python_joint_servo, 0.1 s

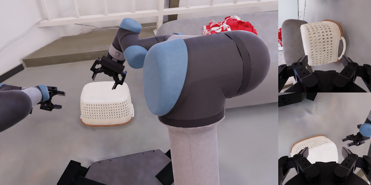R joints -175 -59 87 -121 -64 -152, 650 51 335, 1 45 -89, 37 83 42, 85. L joints -171 -21 59 -109 -154 196, 771 279 143, 0 -91 -42, -8 42 -90, 85. Camera -55 41 965, 69 -14 -71, -20 -98 0
right.servo_j([-3.058, -1.038, 1.522, -2.106, -1.112, -2.659])
right.gripper.move(0.085)
left.servo_j([-2.992, -0.369, 1.028, -1.910, -2.682, 3.414])
left.gripper.move(0.085)

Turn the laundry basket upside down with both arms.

finish()
